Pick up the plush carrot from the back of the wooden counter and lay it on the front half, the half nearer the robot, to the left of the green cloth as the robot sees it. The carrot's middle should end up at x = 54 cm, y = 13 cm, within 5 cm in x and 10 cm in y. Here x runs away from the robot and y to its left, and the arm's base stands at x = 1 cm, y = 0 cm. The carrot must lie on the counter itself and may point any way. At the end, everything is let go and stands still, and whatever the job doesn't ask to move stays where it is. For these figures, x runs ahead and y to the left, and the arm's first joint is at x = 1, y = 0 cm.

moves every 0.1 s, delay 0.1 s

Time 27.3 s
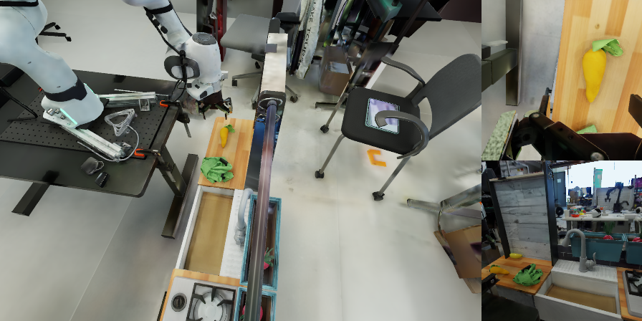C558 R473675410500600500600500498085e404519408

hold
hold
hold
hold
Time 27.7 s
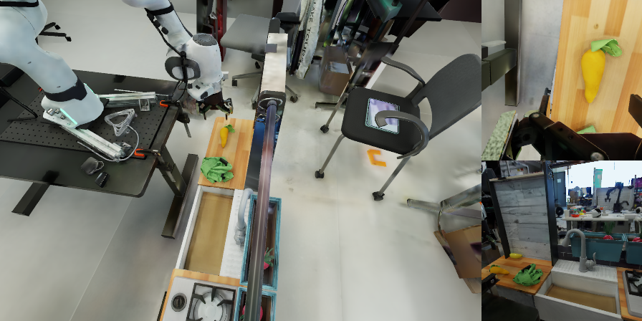C558 R474675410500600500600500498085e404519408

hold
hold
hold
hold
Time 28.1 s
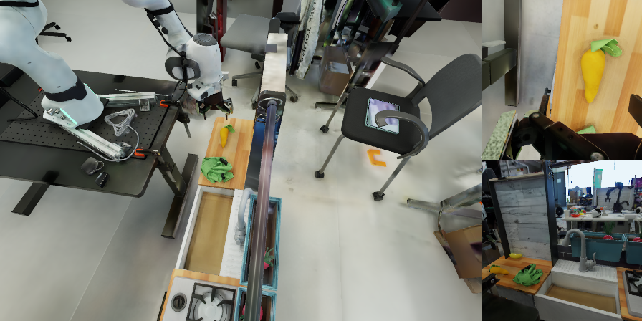C558 R474675410500600500600500498085e404519408

hold
hold
hold
hold
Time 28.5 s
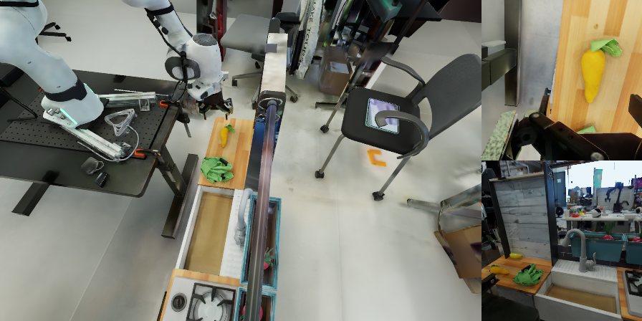C558 R474675410500600500600500498085e404519408

hold
hold
hold
